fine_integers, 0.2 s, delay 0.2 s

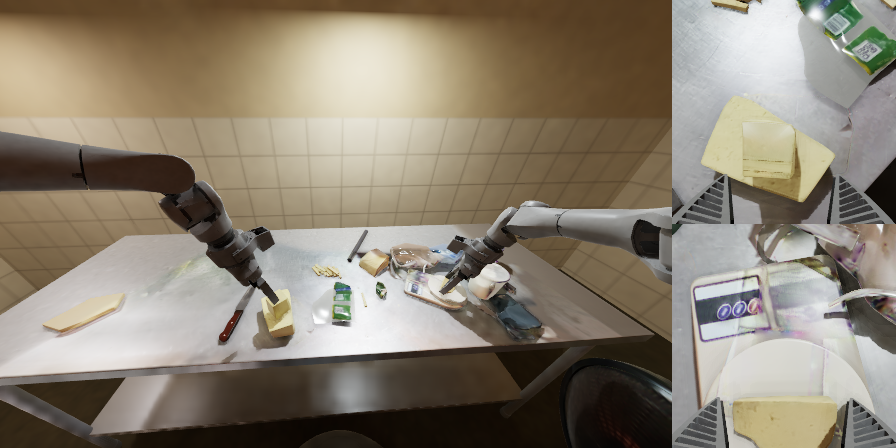R 588 -439 60, 19 24 -95, 77 -64 0, 88. L 460 220 181, 19 -18 -96, -68 -73 0, 74. Base. Camera 48 24 658, 86 -3 -50, -3 -100 0
58811,-43855,6004,-26975,-12614,-4217,8790,46006,22047,18101,28105,-11058,3794,7401,0,0,0

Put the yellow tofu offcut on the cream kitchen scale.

58688,-43753,7484,-26924,-12604,-4283,9024,45987,22038,18094,28105,-11075,3787,7464,-3,1,2
